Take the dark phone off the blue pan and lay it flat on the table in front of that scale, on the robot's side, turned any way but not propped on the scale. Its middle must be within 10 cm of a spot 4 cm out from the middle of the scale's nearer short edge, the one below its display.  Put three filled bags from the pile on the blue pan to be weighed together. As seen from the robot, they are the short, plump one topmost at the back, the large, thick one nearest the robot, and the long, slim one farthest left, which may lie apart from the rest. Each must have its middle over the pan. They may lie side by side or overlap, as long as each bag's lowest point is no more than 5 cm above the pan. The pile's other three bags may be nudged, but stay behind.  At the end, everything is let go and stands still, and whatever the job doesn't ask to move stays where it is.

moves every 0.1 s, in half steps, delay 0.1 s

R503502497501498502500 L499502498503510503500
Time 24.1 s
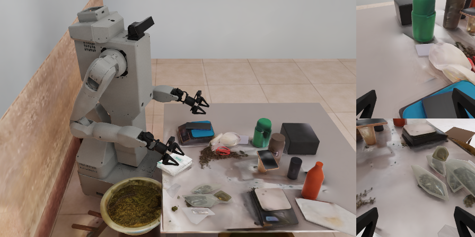C534 R507797585586539468465500406089e360781644 L551791703589535470467503406089e400781753

R504500494500496504500 L498508501507520508500
R508502493498492507500 L498508501515530512500
R505498492500494504500 L502502506514526508500
R507500489500494506500 L502500506517534511500
R510504488500490511500 L497506499519548516500
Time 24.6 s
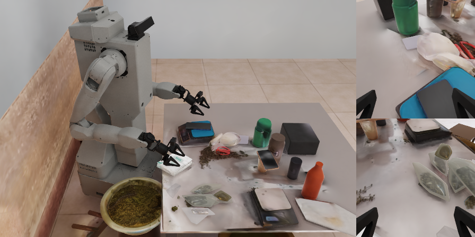C534 R508798583586543472470498405089e361782639 L550793701579544456449508415089e407780766

R516504486499484513500 L494508496525562523500e627464651
R519502476497482514500 L497508497532572522500e662446672
R520504473495480517500 L495508498536582527500e695424679
R520506473497478520500 L491512499540592532500e728400682
R522504473497478520500 L489512498545602535500e760376679
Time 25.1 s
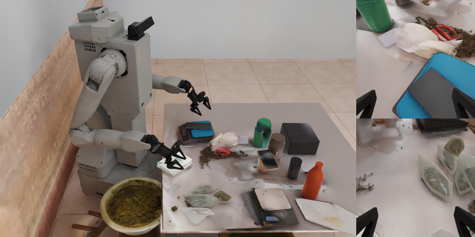C534 R512801580582555485485495401089e365784623 L548793698557556440423510436089e425776785

R524504472496478518500 L488512502550612537500e787354669
R524506474499478520500 L489512510554620537500e809338650
R523508476499478520495 L491510521557630526500e806328630
R526504471497478520495e536470380 L495508532556632518500e789332606
R516498479496486512500e520476416 L502504546551618511500e752344586
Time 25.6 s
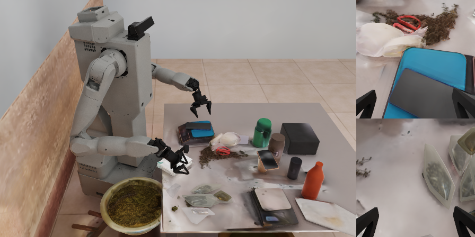C534 R516804575572569499504495400086e372782599 L545795690525567431404507472089e449767799

R516500479497484514500e524472416 L508504557550618503500e727356565
R510502486499490509500 L514504565547602500500e689374549
R513506484498486511500 L515504565543602495500e668392527
R509500484496492508500 L517502562536586493500e635412518
R513504484498486511500 L518502555534594487500e621430500
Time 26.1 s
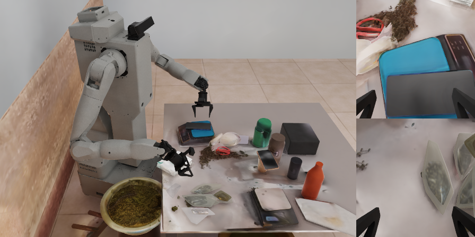C534 R519806572564577507517495402084e378776582 L542797690493577437402507519089e474756805

R518504474497482516500e538454413 L519500546530600484500e616450478
R521508475499478520500e550444398 L518500536527606481500e612466463
R524500461494480519500e554440403 L516500526525612480500e607474450
R524496461495484515500 L517500522525616480500e607478443
R523496470496486512500 L517498517524618478500e605478438
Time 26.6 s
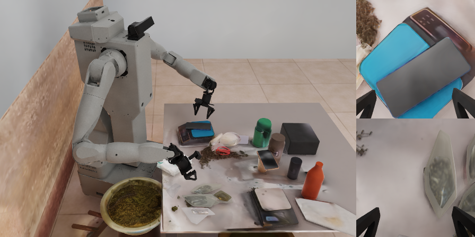C534 R523809568549585517533499406084e387766565 L540798693471585456425508565089e489750803

R523506476498492505500 L519498512523620476500e603476434
R522516479 L520498508521624477500e600476431
R522518483e521492488 L520498503520620478500e595474433
R518520491e519492489 L522498502518616479500e590472437
R516510492 L521506499514590480500e572470452
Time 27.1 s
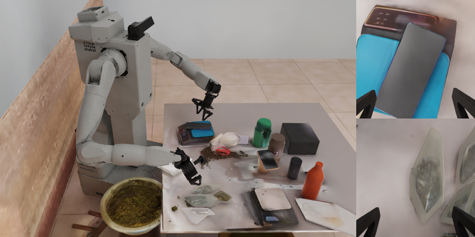C534 R527813563544588519537501407084e395762558 L539800696461591486474504596089e502747795

R514502486 L515516494509564484500e556472466
R508502493 L514510493505536490500e535480479
R504500500 L512498493500512496500
R502500506 L512492498
R500500506 L504498500
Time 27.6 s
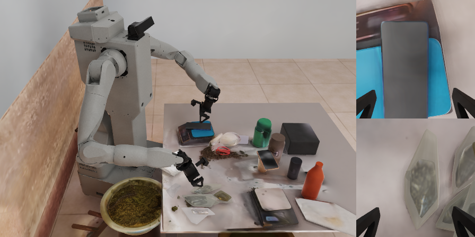C534 R529814561545588518537500407084e397761557 L540803695467594503509500600089e510743790

R500502504 L504498500
R500500504 L504498500
L504498500
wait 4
R514520497 L495518487
R524538491500502500500 L488534474
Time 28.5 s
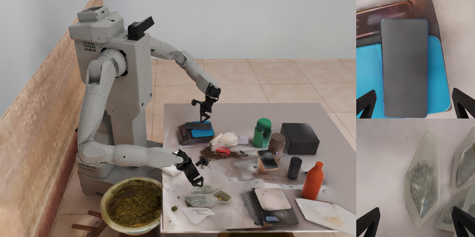C534 R530814561545587518537500407084e397761557 L541803695467594503508500600089e511743789

R530546493 L482544475e513500484
R530538500 L473546480e516490492
R522524502 L490528495
R517514500 L512506498
R509504497 L507502497
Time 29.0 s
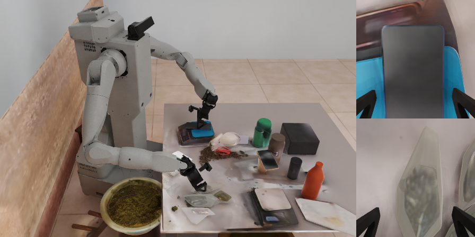C534 R534823562545588518537501407084e402765560 L536812691466594504509500600089e512744787

R505500496e505494492 Le509488501
R502498495e503492490 Le509486501
R500496496 L504496500
R503496490 L507494502
R504496492 L503496501
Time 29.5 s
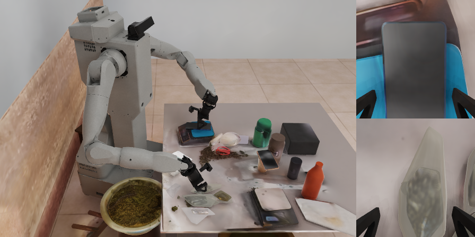C534 R535825562545588519537501407084e403764560 L537813691467594503509500600089e513743787

R503496497
R501498497
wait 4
R506510500 L497506499
R511522502 L496510500
R514524503 L494512500
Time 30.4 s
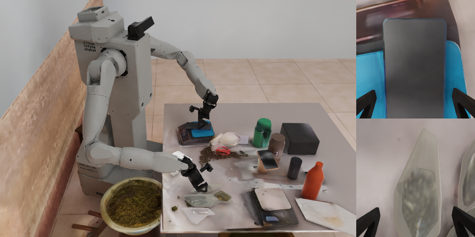C534 R536825560545588517536500407084e404764560 L537812691467594503508500600089e513742787

R513524512501500502500 L494512500e513484500
R509520512 L494512500e515480501
R509514507 L503504503
R507510506 L513496500
R504510505 L502504499
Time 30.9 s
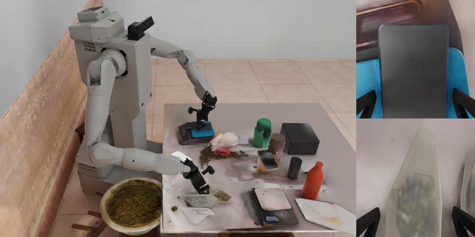C534 R538829561545588517536500407084e407766562 L536815691466594503509500600089e515740787

R503510507e502494495 L497506499
R503510507e502494493 L498508501e510488498
R500504504502500499460 L498506501500500500473e513484500
R499500496500500500460 L503498501502500499473
R497500499500500500460 L504496500500500500485
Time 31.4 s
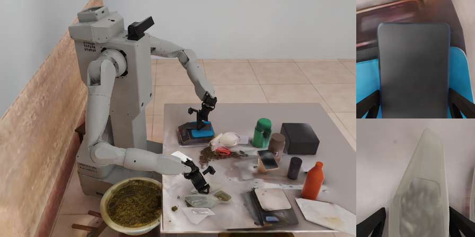C534 R539830562545588518536500407060e408765561 L535816691467594503509500600077e516738787

R499502503500500500473 L500498500500500500487
R499502503500500500478 L500500500500500500487
R499502503500500500478 L498502501500500500487
R498478501500500500460 L498478501
R500454500500500500460 L497456499
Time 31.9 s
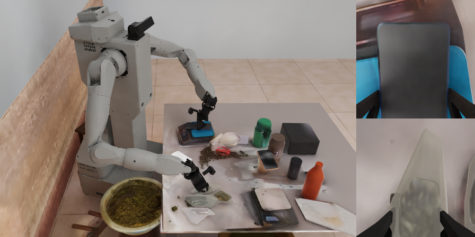C534 R539830562545588517536500407046e408765561 L536816691467594503508500600076e516738788

R503412507500500500460 L485448493500484500490
R506382511 L477446483499468498490
R510382556500484496490 L455468483499452498490
R513398593500470496490 L441490484497442499490e475492537
R514442625499462498490e535470474 L431506487499438503490e467500538
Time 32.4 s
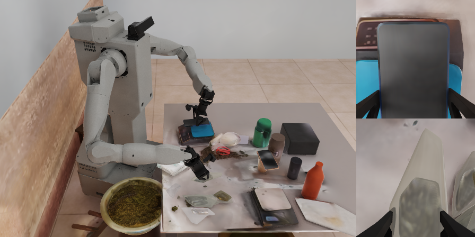C534 R539809568544588519541500409046e408760556 L530806688469595494481500598076e514735792

R515472639499460498490e548482486 L430508490501438504490
R519482642499460498490 L428508484501438502490
R522480639499462496490 L428506480500438500490
R528478643500462496490 L427504482498438501490
R525480647503460497490 L428506484499440503490
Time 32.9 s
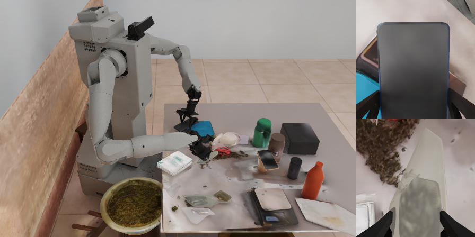C534 R541806602533589532569500427046e419757555 L514808683477595477431501572076e505737800

R523482647501460497490 L426506485501440504490
R525482647500462496490 L422510484501438504490
R526480646502462495490 L421510482491440505490e464514518
R520484589501476497490 L437504481491460505490e499490509
R514486533501492497490 L465500498504474500490e592416483
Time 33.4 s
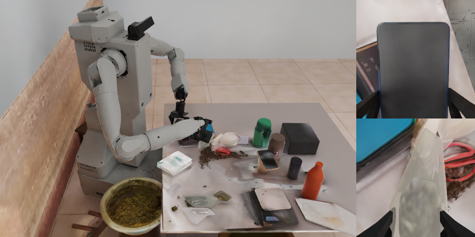C534 R544805638521588543589501454046e437759562 L500810679489594466405501532076e497742804

R509492495 L496490500507488497490
R508500544497486499490 L501490491505464492490e605420465
R509500610498470501490 L480502486505442492490e572460465
R515490656502460499490 L451518488507426497490e531508467
R520474670505458496490 L449558495508436499490e513528465
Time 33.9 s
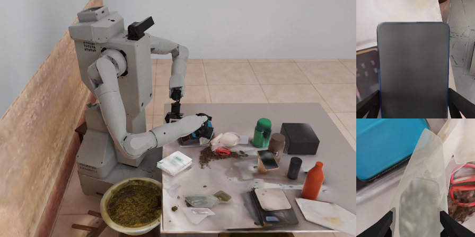C534 R545807651515589543594501466046e446758567 L496810676494593463402501517076e504737802

R525478655502460495490 L449594502511450500490e503542463
R525486647501462497490 L455600504511466500490e501542463
R521488648501462497490 L471588502506480500490e500536470
R516508635501464497490 L489550493
R514526625501468497490e562498603 L500518487
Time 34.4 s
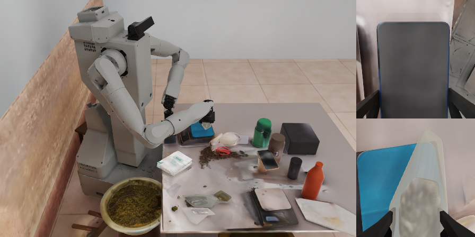C534 R549805687500588548600500499046e468757586 L487827678502595468400499493076e504742797

R508544574500482500490 L507508489
R502552529 L504508492
R499548498 L498506490
R501540491 L497506491
R497518499 L497502491
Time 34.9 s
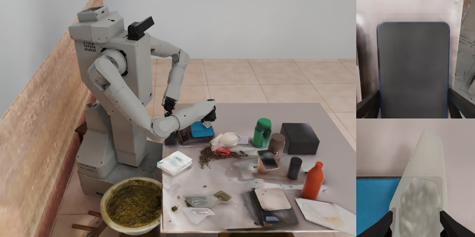C534 R550815699495588548599500510046e474759599 L489830678503595468400501492076e504743797

R499504503 L497498493
L497496493
L497496491
L497498493
L497498493
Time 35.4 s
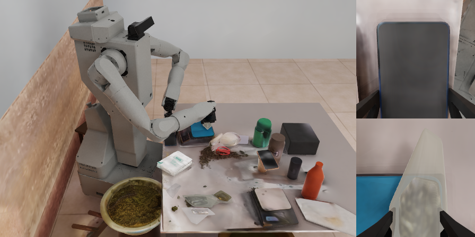C534 R550816699495588548599500510046e473759599 L489831677503595468400501492076e504744796

L499498496
hold
hold
hold
R500500500500500500536 L498498501500500500514
R499498498500500500536 L498496501500500500514
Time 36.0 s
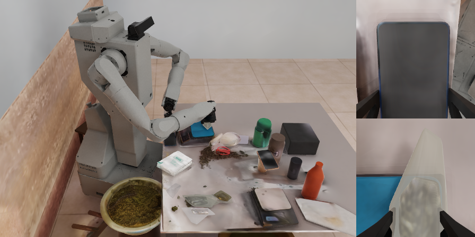C534 R550816699495588548599500510047e473759599 L488830677503594467400500493077e504744796

R500474496500500500532 L499478503500500500512
R501450491500500500511 L502462510
R501418468500504500500 L503432520
R506394440499510498500 L506414534
R498424392499526498500 L507410548
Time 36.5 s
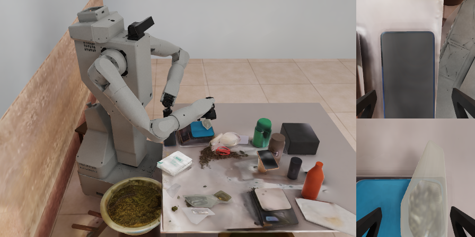C534 R548806698495588548600500509080e472758595 L486820677502594465400500494088e504741799

R486466358499540498500 L506418557
R467504337501548502500e379530393 L506444555
R450524326500550506500e360534398 L506464545
R449520323501552504500e351530404 L505484526
R454510319501554502500e350520411 L505498513
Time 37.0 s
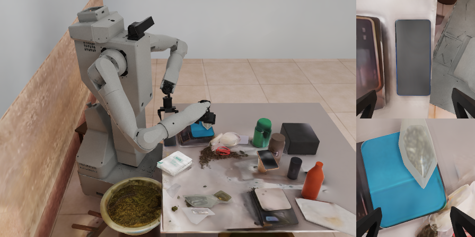C534 R545799669511587548598499480080e456759575 L487804686503594465400500493088e501729810

R453510315499554503500e349512422 L505502507
R450512314499554503500e348508430 L504502505
R446518320500554504505e353504444 L504502505
R446518326501552504505e370468425 L504502505
R447516330501550504505e389430407 L503502503
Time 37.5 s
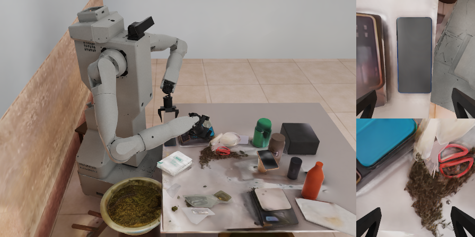C534 R539799632530587540582498443082e427761560 L487804687503594466400501493088e501728810

R453508321500552504500e396420409
R457500303496556501500e389428424
R455500293496558501500e383440443
R446510298497558503500e385450460
R443518317500554504500e396456473
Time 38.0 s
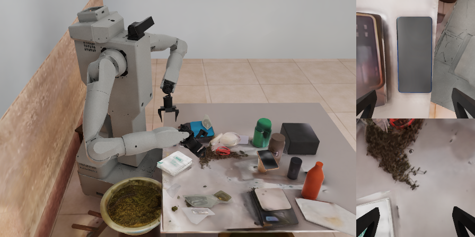C534 R532799596543586527555498417085e406750547 L487804687503594466400501493088e501728810

R444518333502550506500e411460478 Le507494497
R451516339501548504500e425460481 Le507494497
R454514342500546504500 L504498499
R456512348500544504500
R473520380501534502505
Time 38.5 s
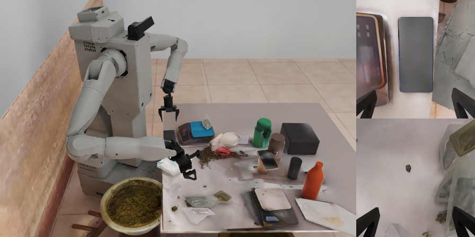C534 R521800556549587507516499401085e388741542 L488803687503594466400501493088e502727810

R485532403503526501505e491474486
R499536439503512501500e510474481
R512522451
R524490461
R519482482
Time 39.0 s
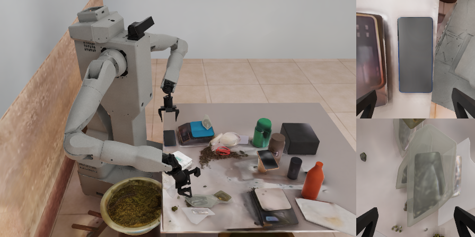C534 R518809538548588500502500400089e386738540 L487803687503594466400501493088e502727810

R506490498
R503496503
R503496501
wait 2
R513516495500502500500
R524532489500504500500
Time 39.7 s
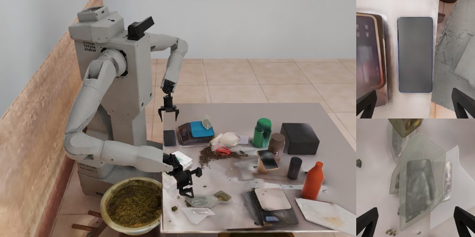C534 R520807536550587500501499400089e388738540 L487804687503594466400501493088e502727810

R536550487500506500500
R541556491502506499500e547530512
R541550495e546520509
R538534492
R534518487
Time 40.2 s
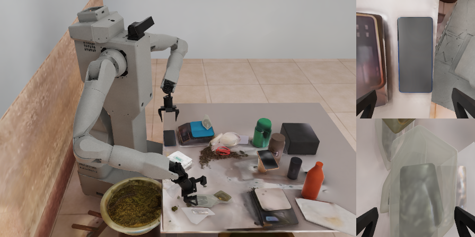C534 R527821536548588500499500400089e395744543 L487803687503594466400501493088e502727810

R523520494
R510512498500500500460
R501504502500500500460e507486489
R499498498500500500462e503482486
R500494494498500501477
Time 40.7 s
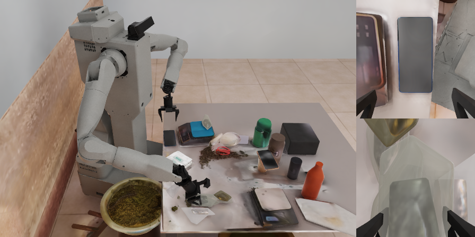C534 R531823535550587499498500400061e400746544 L487803687503594466400501493088e502727810

R501494491498502501477
R500498494500500500477
R500498496
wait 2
R500478500
R500456500
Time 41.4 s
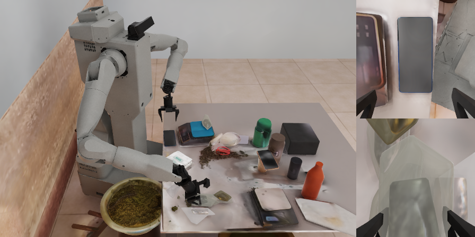C534 R530823535549587499498500400061e399744543 L487803687503594466400501493088e502727810

R500416500
R500390500
R499390539499488498490e487440466
R500402575497476499490e494440468
R501440613500464500490
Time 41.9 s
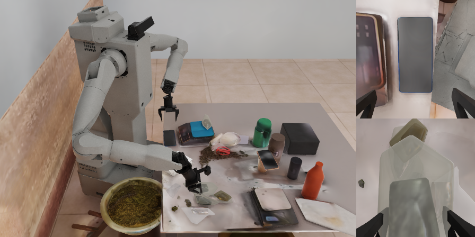C534 R530803539550587501503499400061e397737538 L487803687503594466400501493088e502727810

R506470630500458500490
R505494641500456500490
R503500651503456501490
R508494648502458499490
R511488645501458497490e553506504
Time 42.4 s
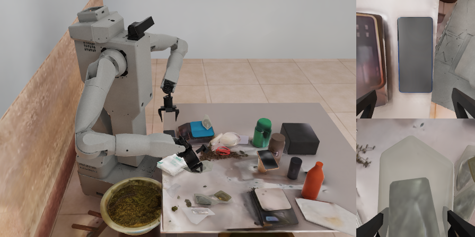C534 R530799572545588518538500407061e402734537 L487803687503594466400501493088e502727810

R513486644501458497490e559504504
R511486645501456497490
R516480646500456496490
R514484648502456495490
R510488648501456497490
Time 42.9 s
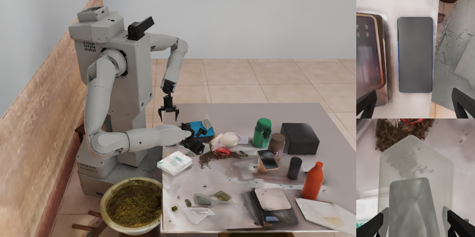C534 R531798606535588533569500427061e416737539 L487803687503594466400501493088e502727810

R508490648502458499490
R511486650501458497490
R513486649503456497490
R512486647503456497490e612498544
R511488645501458497490e618494552
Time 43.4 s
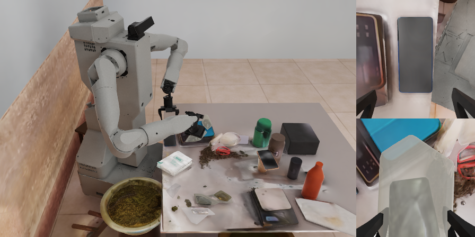C534 R531798642520587545591501458061e438741548 L487803687503594466400501493088e502727810

R513486644499458498490
R514486646501456497490
R510488652501454497490
R505492658501452497490e620490598
R504514642502458499490e599502600
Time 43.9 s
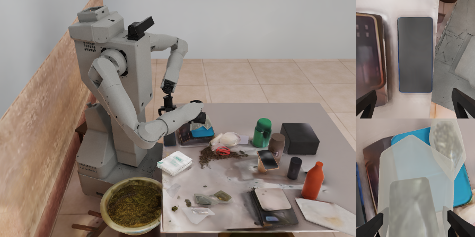C534 R533797674504587549600501490061e463740562 L487804687503594466400501493088e502727810

R504536626500464500490e580512600
R502556580500478500490e542524574
R498562541500490500490e510532543
R493550509
R494540496
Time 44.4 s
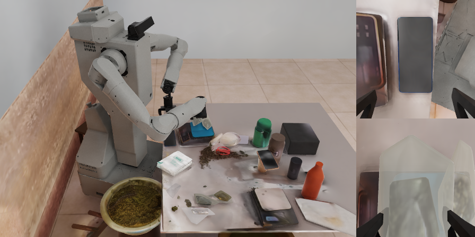C534 R534805694496587550599499510061e476743578 L487804687503594466400501493088e502727810

R495518498
R498506501
hold
hold
R500498500500500500529
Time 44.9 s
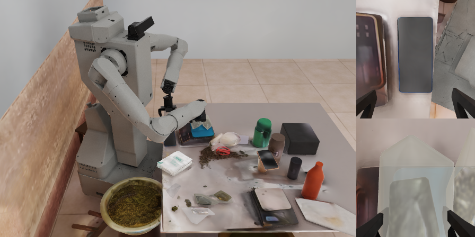C534 R533809693495587549600501510061e475744578 L487804687503594466400501493088e502727810

R500498500500500500529
R502476495500500500524
R501456491500500500506
R506422470e495476470
R509402450500504500500e491464454
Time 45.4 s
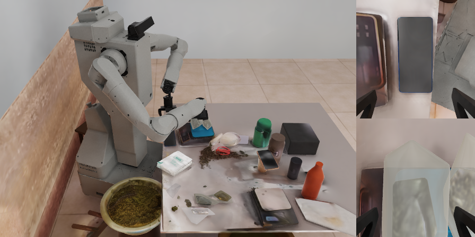C534 R533803692494587549599500510089e474743576 L487804687503594466400501493088e502727810

R514438405497514499500
R515478368496522500500
R513508346494526502500
R507520342495526504500
R508518348497524503500
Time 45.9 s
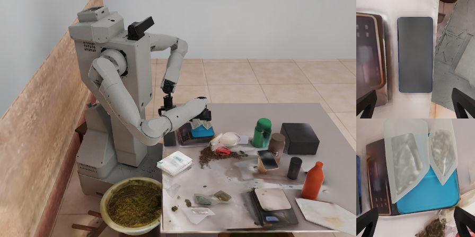C534 R537792666502588548600500497089e464736560 L487804687503594466400501493088e502727810

R510514353499524503500
R510514353499524503500
R510516353498524501500e422492452
R511516351496524501500e425494459
R506520350497524503500
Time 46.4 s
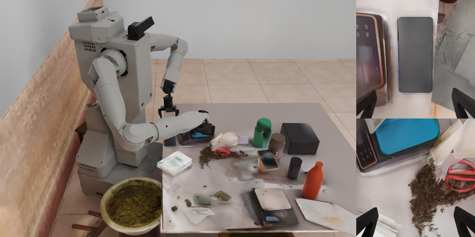C534 R541793632511588546597499477089e447731546 L487804687503594466400501493088e502727810

R503522354498524505500
R506520355497524503500
R509514352497524503500
R509512352499524503500
R510514353499524503500e458498486
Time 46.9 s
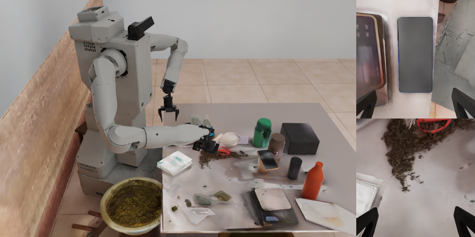C534 R544796597519589541591500459089e434728538 L487804687503594466400501493088e502727810

R508516354497524503500e465502492
R503522358497524503500
R500524361497524503500
R505518357499524503500
R510510355499524503500
